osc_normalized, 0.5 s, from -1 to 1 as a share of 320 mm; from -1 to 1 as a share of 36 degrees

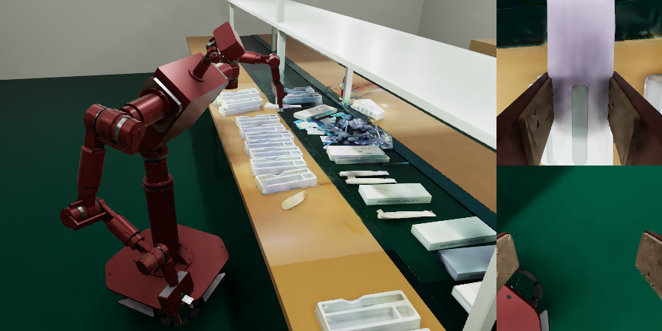R 381 -401 -287, 22 2 -98, -1 -100 -2, 74. L 281 848 114, 14 12 -98, 56 -83 -2, 27. Base. Head 52 65. Camera 1000 -1187 854, -37 80 -47, 91 41 0

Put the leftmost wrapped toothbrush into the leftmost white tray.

[0.000, 0.000, 0.000, 0.000, 0.000, 0.000, -0.99, -0.316, -0.089, 0.005, -0.010, -0.032, 0.064, 0.55, 0.000, 0.000, 0.001, 0.000, 0.000]
